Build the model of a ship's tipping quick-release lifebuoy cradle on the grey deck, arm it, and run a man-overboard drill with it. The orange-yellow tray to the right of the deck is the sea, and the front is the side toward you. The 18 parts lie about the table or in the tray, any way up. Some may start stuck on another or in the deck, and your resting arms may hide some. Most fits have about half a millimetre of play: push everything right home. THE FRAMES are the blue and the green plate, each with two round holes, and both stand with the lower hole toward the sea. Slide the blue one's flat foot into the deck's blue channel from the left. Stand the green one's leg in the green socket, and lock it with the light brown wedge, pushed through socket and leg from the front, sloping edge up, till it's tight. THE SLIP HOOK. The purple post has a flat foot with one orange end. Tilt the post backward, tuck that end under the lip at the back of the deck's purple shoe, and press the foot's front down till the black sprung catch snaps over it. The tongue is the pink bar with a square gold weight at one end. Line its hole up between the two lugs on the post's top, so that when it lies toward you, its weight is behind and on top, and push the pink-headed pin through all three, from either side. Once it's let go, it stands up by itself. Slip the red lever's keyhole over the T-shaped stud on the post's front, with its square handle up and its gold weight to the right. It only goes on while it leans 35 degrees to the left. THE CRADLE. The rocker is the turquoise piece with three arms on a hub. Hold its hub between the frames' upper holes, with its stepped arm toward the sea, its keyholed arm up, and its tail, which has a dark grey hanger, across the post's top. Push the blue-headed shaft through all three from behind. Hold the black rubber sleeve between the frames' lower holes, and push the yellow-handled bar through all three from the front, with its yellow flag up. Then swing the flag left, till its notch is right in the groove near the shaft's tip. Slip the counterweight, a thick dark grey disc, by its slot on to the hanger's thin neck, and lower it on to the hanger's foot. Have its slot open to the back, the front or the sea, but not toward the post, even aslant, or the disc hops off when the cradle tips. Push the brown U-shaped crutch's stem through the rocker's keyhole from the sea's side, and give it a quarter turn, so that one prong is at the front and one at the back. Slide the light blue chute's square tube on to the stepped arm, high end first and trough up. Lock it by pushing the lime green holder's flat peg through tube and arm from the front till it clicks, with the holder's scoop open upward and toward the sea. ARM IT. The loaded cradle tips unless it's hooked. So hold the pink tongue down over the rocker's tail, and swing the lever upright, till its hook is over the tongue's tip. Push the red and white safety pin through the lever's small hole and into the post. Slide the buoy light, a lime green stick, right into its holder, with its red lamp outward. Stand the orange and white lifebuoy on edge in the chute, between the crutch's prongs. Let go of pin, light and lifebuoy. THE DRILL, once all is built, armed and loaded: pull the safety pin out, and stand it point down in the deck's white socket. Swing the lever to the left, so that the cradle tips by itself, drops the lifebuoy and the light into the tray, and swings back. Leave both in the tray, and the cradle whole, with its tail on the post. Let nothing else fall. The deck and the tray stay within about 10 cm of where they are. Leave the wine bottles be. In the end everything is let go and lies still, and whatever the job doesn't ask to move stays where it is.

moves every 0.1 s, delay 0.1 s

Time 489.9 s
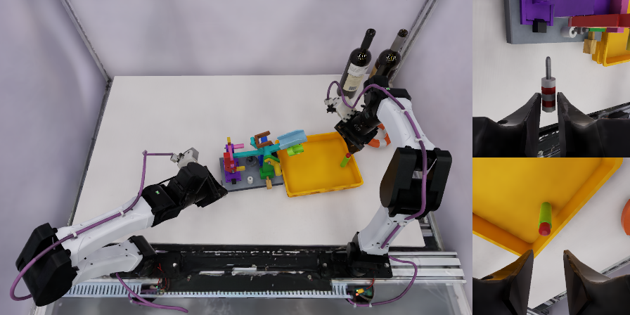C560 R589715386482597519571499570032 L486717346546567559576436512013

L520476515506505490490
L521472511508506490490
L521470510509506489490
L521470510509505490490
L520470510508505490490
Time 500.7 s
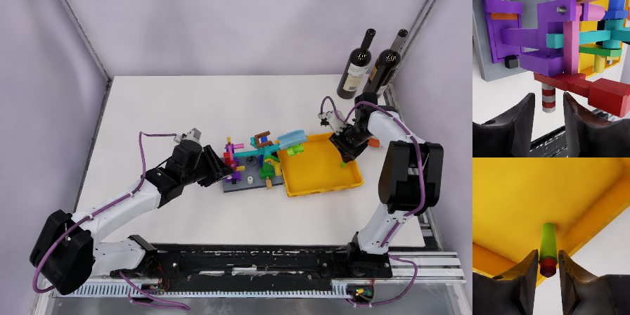C560 R587730385482597519570499571018 L490712359556559558570428506026

R500500500500500500482
R500500500500500500482
R500500500500500500482
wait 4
R500491500 L495495499
R500482501 L490489497
R499471500499500502490 L486485494
R498461500499500503490 L483484492
R491457495497501510490 L481487487497502502500
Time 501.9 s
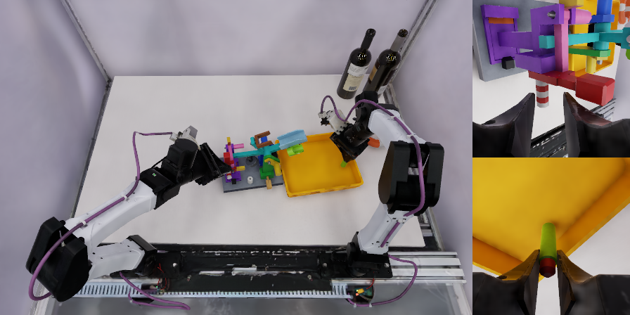C560 R588726386482597517570500571018 L488705359557555561567426504026

R483458487494502518490 L479491484496503504500
R472460478490504529490 L476491478495503504500
R465461474487506537490 L474489474495503504500
R457457474485509546490 L474488469495504504500
R450453475483511552490 L474489467495504504500
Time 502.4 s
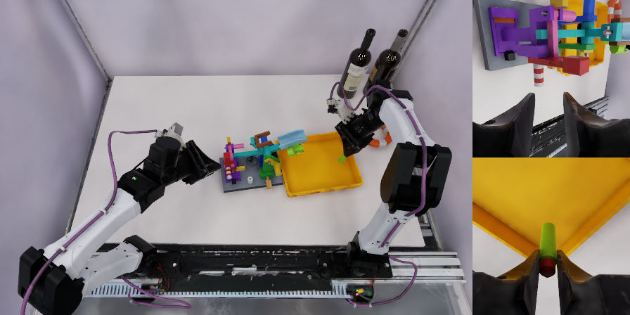C560 R581715381458590511570525567018 L480696355557553563566425504026

R450446482483514555490 L482499472494504505500
R452438488485516555490 L489509479493504505500
R459435496488517550490 L495515486492504505500
R465436502490517545490 L497516491493503505500
R472445505492514536490 L498514493494503504500
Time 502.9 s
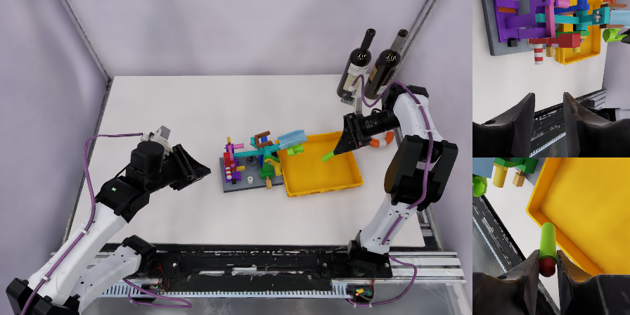C560 R569702377419558509555569548018 L476692349557554562567426503026

R478454506494512529490 L498511495495502503500
R480464505495509523490 L499508496496502502500
R481470505496508519490 L499505497498501502500
R480478502496506515490 L500502498
R478485500497504512490
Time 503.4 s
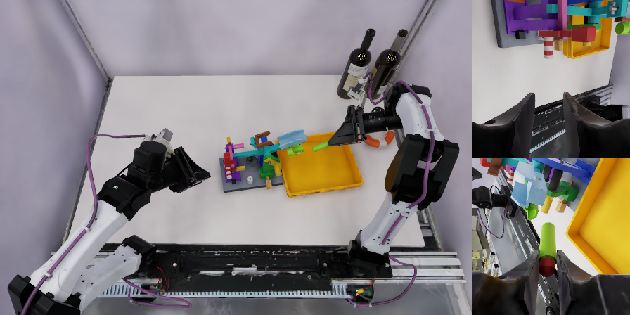C560 R563695379410541514543582537018 L475695347557558558569428505026

R482487499499503509490
R484484499502502508490
R488479500504502507490
R491477499505501506490
R491477499504501506490
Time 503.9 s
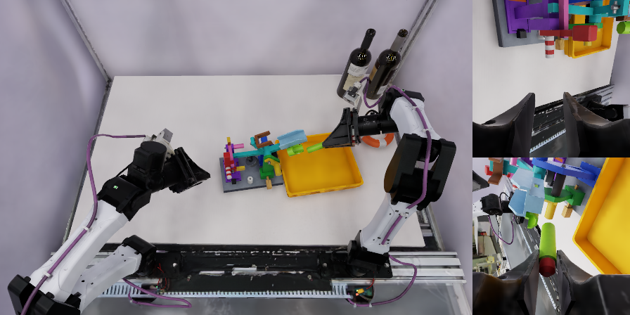C560 R560698379409539514542585532018 L475695347557559558569428505026

R492478498504500506490
R492478498504500506490
R493480498504500505490
R494484498503500504490
R497490499501500503490
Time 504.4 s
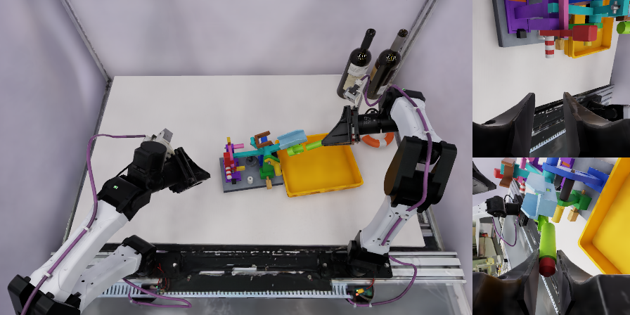C560 R558693379408535516538585535018 L475695347557559558569428505026

R499496500
hold
R501502502
R502503502
R501503502
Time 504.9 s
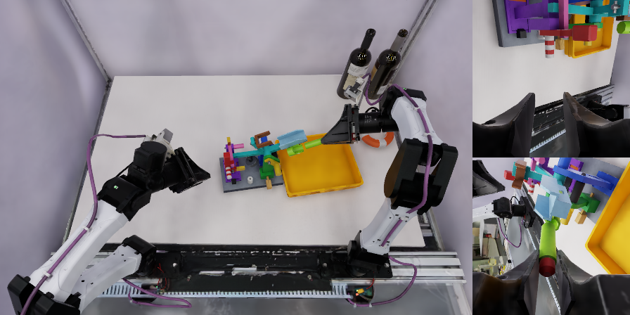C560 R558691378407533516537586535018 L475695347556559558569428505026

R501504502
R501504502
R501504502
R501504501
R501504501
R501503501
R501502500
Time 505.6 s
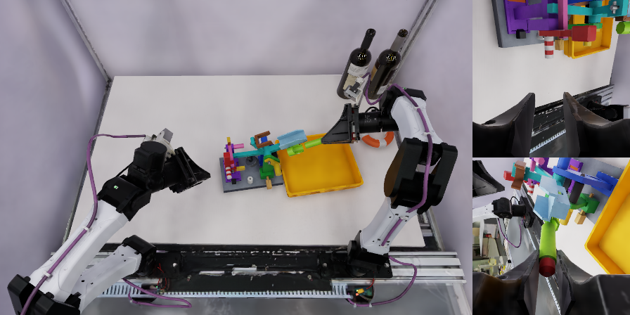C560 R558691379407533516537586535018 L475695347557558558569428505026

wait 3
R500501500
R499501500
R497502499
R495503498
R495503497
R494503495
R496501494
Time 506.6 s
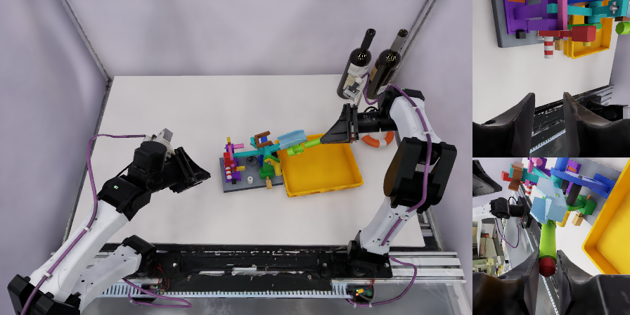C560 R557692379407533515537586536018 L475694347557558558569428505026

R496500494
R497498494
R497498494
R497498494
R497498494
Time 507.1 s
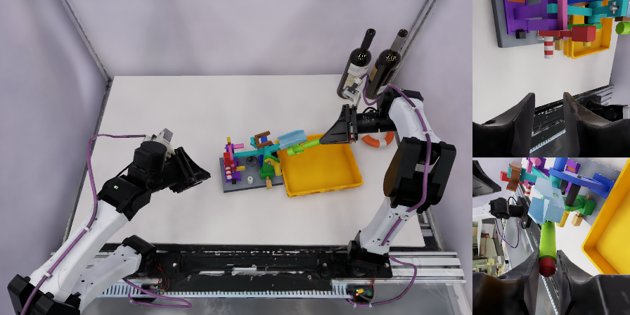C560 R557693379407533516537586536018 L475694347557558558569428505026

R497497495
R498496496
R499497498
hold
hold
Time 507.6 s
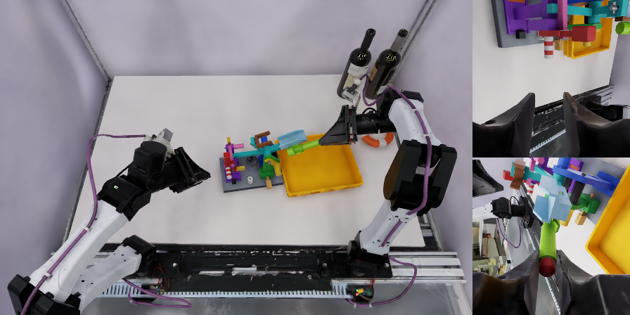C560 R556692378407533516537586535018 L475694347557558558569428505026

R501502501
R501502501
R501502501
R500502501
R500502500
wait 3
R500502501499501499490
R500503501
R500503501
hold
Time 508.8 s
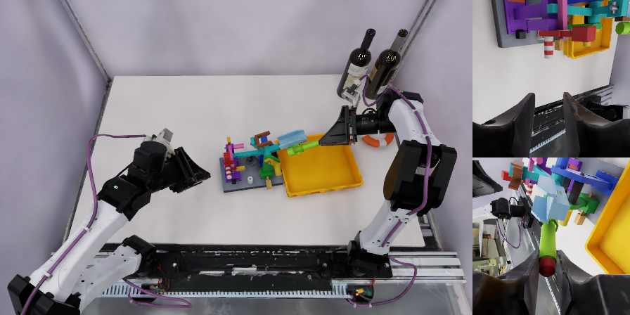C560 R556693378407534516538586534018 L475694347557558558569428505026

hold
hold
hold
hold
R500498499
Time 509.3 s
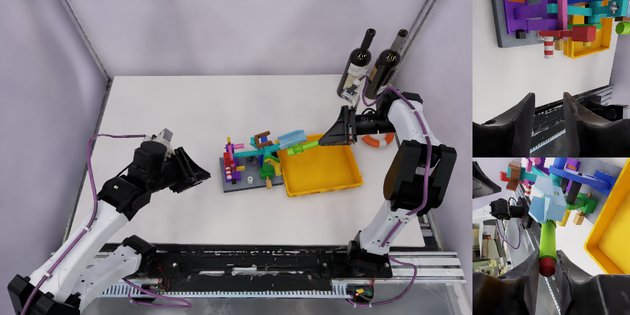C560 R556693378408535516538586534018 L475694347557558558569428505026

hold
hold
hold
hold
hold
R499499499
hold
R499499499
R499499499
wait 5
R499500500
R498501500
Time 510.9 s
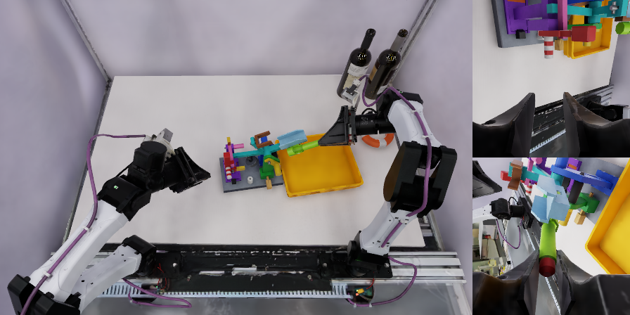C560 R556693378408535516538586534018 L475694347557558558569428505026

R497502500
R495502501
R494503501
R493503502
R495502502
